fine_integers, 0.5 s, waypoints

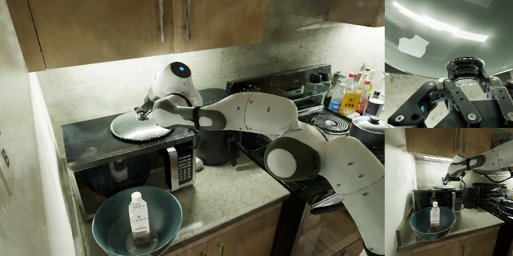R 933 105 326, 69 8 -72, -11 99 0, 41. Camera 45 566 827, 67 -55 -50, -63 -77 0
93283,10525,32642,-1344,23679,536,4096

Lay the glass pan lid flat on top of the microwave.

93170,10125,32218,-1254,23737,534,6484
